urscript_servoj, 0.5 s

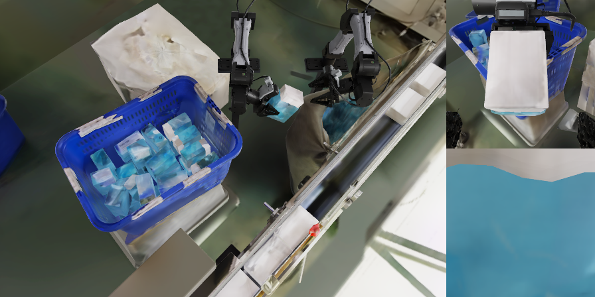R joints -3 106 85 -60 -63 -91, 375 -88 117, 13 88 -45, 99 -6 16, 66. L joints -3 108 101 -72 70 89, 366 43 200, 1 -94 -33, -98 5 -17, 85. Camera 1169 -313 1303, -46 1 -89, 1 100 0
servoj([-0.0581, 1.8459, 1.4819, -1.0542, -1.0969, -1.5887]) # right
rq_move(75) # right
servoj([-0.0466, 1.8854, 1.7695, -1.2610, 1.2291, 1.5489]) # left
rq_move(25) # left

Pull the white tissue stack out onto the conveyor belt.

rq_move(185) # right
servoj([-0.1401, 1.8353, 1.6388, -0.9362, 1.1998, 1.2787]) # left
rq_move(28) # left
